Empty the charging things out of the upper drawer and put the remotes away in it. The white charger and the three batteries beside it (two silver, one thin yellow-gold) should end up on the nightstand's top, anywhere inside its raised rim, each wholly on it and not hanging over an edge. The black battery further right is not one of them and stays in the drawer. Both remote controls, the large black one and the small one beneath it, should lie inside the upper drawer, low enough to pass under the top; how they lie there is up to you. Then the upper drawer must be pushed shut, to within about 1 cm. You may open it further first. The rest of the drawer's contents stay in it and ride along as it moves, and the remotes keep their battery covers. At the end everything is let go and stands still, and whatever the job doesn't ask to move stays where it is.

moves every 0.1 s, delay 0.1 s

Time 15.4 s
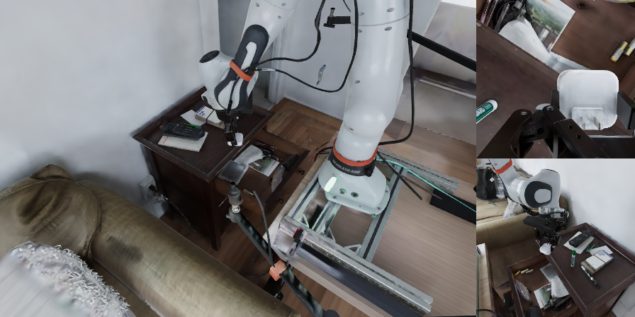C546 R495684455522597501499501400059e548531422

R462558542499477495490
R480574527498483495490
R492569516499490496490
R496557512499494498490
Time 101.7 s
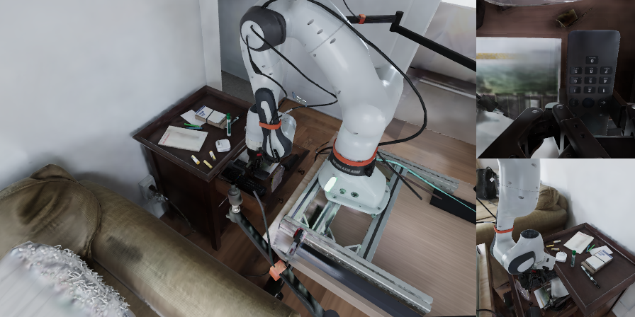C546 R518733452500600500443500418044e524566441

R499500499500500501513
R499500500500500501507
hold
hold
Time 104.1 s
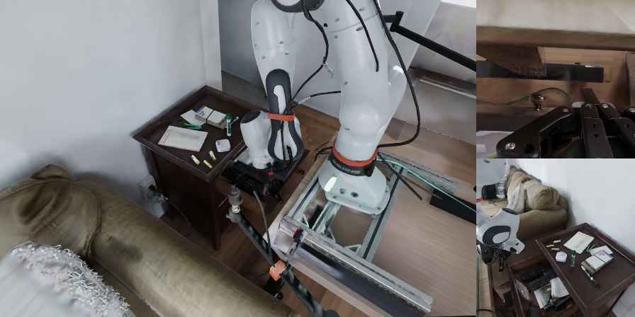C546 R538715399533591475445497416000e534546432

R483528511503503499500
R471517521506503504500
R462509528509502508500
R455506533512501512500
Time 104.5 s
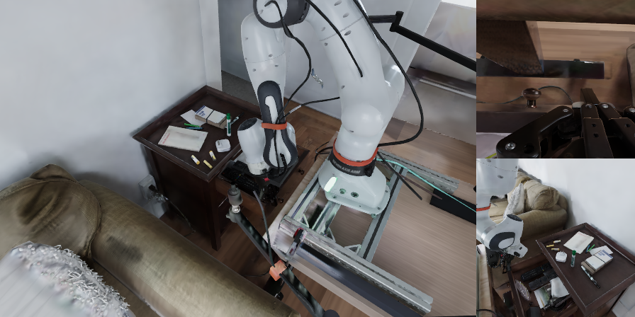C546 R534721402531592475443497418000e528552433

R446505539514501515500
R441504542516501517500
R439503543517501518500
R438502542517502518500
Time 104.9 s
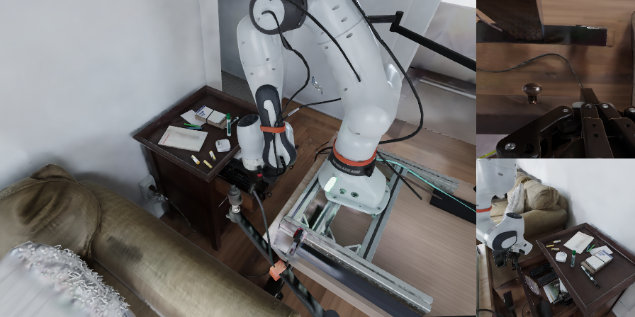C546 R522722411517597485444497417000e525552427

R439503541516502518500
R439504541515502518500
R439507541515502518500
R441508541514502517500
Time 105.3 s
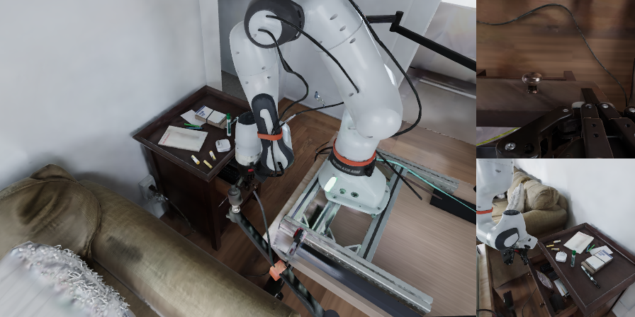C546 R505721422496600500444497417000e520554417

R442509540514502517500
R451509534511501512500
R459508528507500507500
R469507522505500503500
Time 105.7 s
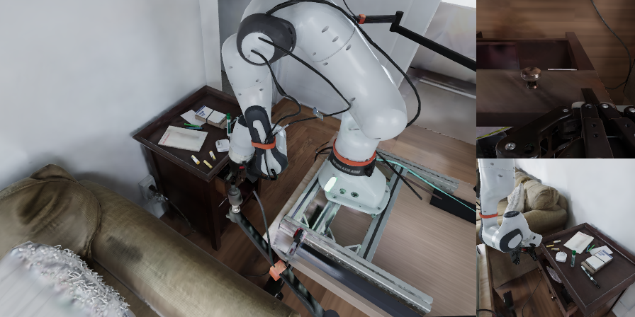C546 R493722430484598508443498418000e516559412

R476505518504500502500
R483505514503500501500
R487505510
R490505509
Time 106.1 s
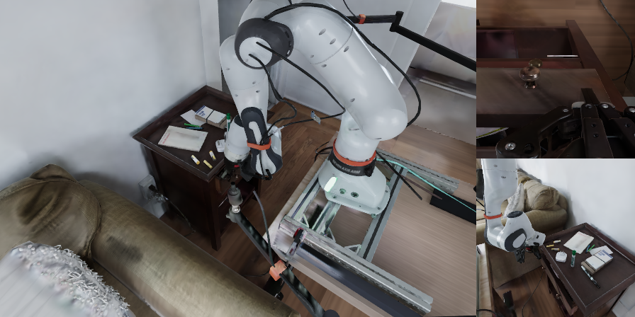C546 R489722433482598510443498418000e515561412

R491505508
R491505508
R491505508
R492505507
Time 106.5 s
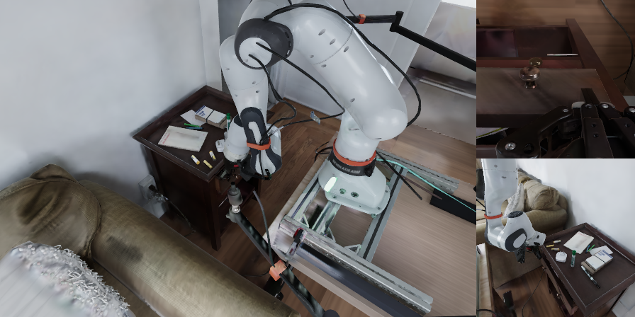C546 R488722433481598510443498418000e515561412

R495504505
R498503503
hold
hold
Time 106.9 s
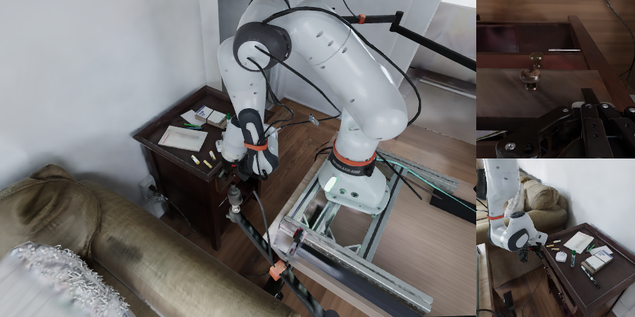C546 R487723435482598511443499418000e514562412

hold
hold
hold
hold
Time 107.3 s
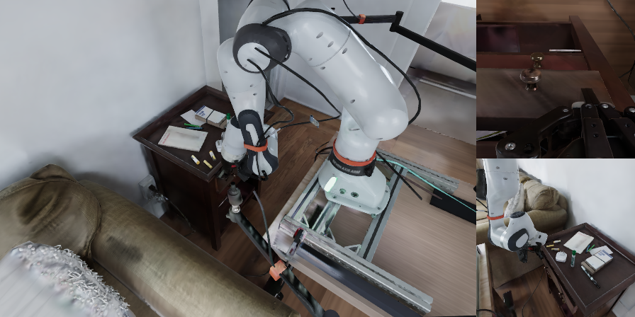C546 R487724435482598512443499418000e515561411

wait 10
R506492496
R511485492
R518469487498500498519
R525454481497500496519
R528438479494499492540
R529427478492499488540
